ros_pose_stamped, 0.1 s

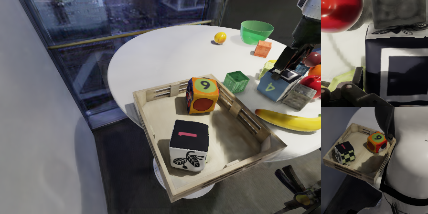R 499 3 71, 0 0 -100, -15 99 0, 88. Camera 274 531 358, 63 -28 -73, -40 -92 1
pose: {position: {x: 0.4986, y: 0.0026, z: 0.0710}, orientation: {x: 0.076, y: -0.997, z: -0.001, w: 0.001}}
gripper: {position: 0.0881}

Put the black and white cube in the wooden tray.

pose: {position: {x: 0.4942, y: 0.0025, z: 0.0632}, orientation: {x: 0.072, y: -0.997, z: 0.000, w: -0.002}}
